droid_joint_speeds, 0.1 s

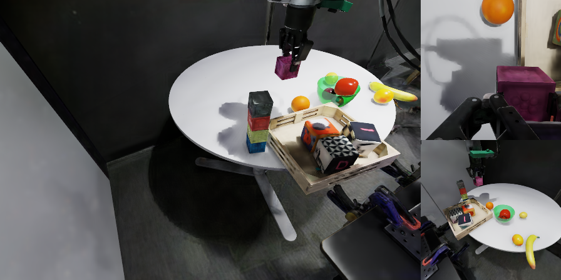R joints -16 19 24 -113 -9 131 -66, 608 68 234, 1 0 -100, -98 20 -1, 46. Camera 144 540 546, 66 -25 -71, -43 -90 -8

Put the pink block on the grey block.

[0.25, -0.22, 0.13, -0.04, 0.10, -0.17, 0.51, 0.93]
